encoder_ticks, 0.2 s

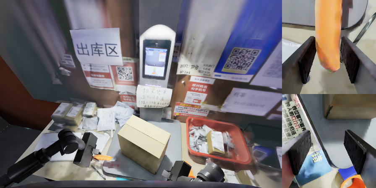R joints 102 -81 -125 -109 13 89 -20, 284 -131 106, 34 22 -91, 83 -54 18, 45. L joints -97 -72 137 -104 -24 82 46, 405 271 61, 7 -25 -97, -99 7 -9, 33. Torso joints 417. Base. Camera 61 1 924, 73 0 -68, 1 -100 0
3206,1123,630,811,2190,3060,1817,45,945,1230,3609,860,1779,2978,2570,33,417,0,0,2048

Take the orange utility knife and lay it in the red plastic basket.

3199,1063,579,840,2125,3056,1839,45,912,1215,3665,886,1762,2965,2663,0,417,0,0,2048
